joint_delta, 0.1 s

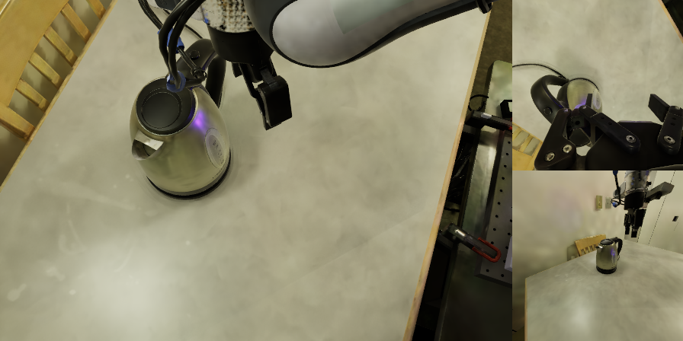R joints 5 10 7 -111 2 115 -38, 551 125 270, -12 4 -99, -72 68 12, 87. Camera 445 410 803, 13 -34 -93, -93 -36 0

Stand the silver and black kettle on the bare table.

R476605503635456506257500
